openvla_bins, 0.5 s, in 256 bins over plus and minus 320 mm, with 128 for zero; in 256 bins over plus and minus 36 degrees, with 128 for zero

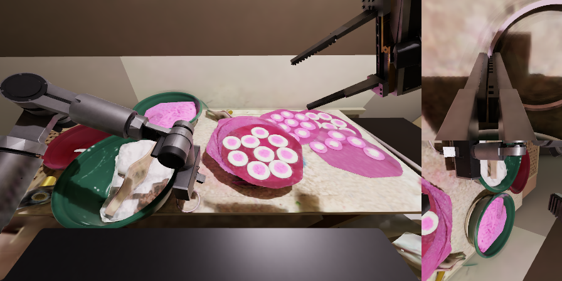R 172 -100 241, -78 34 53, -61 -63 -49, 91. L -75 191 540, -3 70 72, -16 70 -69, 2. Base. Head 0 45. Camera 537, 0 -70 -71

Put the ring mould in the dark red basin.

128 128 128 128 128 128 255 133 104 102 128 128 128 0 128 128 128 128 128
